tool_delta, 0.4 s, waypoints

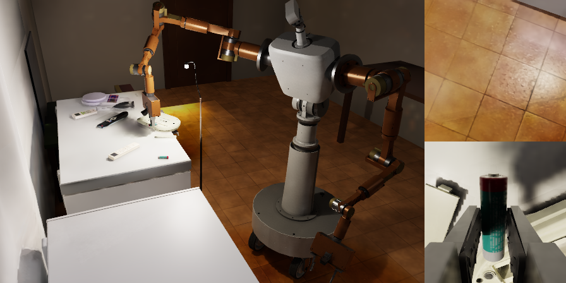R -311 787 1754, 0 100 0, -45 0 89, 13. L 447 1165 1090, -36 87 -33, -69 -1 73, 84. Base. Head -53 46. Camera 850, 0 45 89, 100 0 0

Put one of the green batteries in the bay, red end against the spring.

R483532484500499566487 L500500500500500500500 B500500501 E501500
